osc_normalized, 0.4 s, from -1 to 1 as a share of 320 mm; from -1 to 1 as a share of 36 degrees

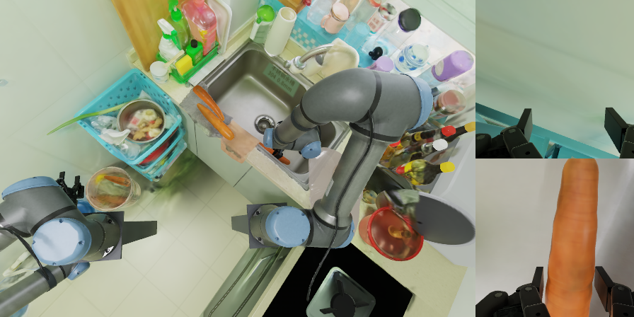R 333 -404 663, -24 30 -92, -87 36 34, 51. L 264 531 624, 99 6 -11, 8 35 93, 71. Camera 34 -57 1748, 25 -15 -96, -6 -99 14

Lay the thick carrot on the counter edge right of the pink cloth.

[-0.001, 0.002, -0.003, 0.000, 0.000, 0.000, -0.16, 0.000, 0.000, 0.000, 0.000, 0.000, 0.000, -0.61]
